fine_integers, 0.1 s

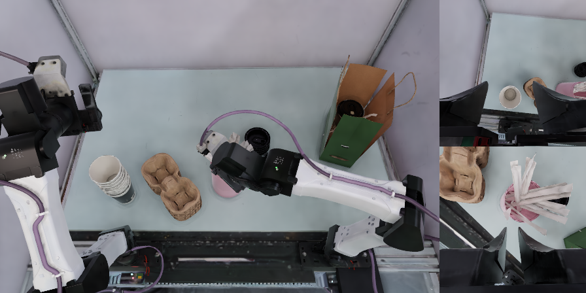R 172 -3 223, 53 40 -75, 75 -63 19, 20. L 240 350 405, 85 9 -52, 10 -99 0, 83. Camera -171 7 957, 50 3 -86, 1 -100 -3
17180,-349,22281,-25207,-12782,-10491,2018,24010,34975,40537,-26904,-1361,-15185,8327

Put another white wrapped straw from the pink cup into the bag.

17308,312,20879,-25330,-12688,-10873,2114,24027,34955,40522,-26915,-1332,-15186,8420
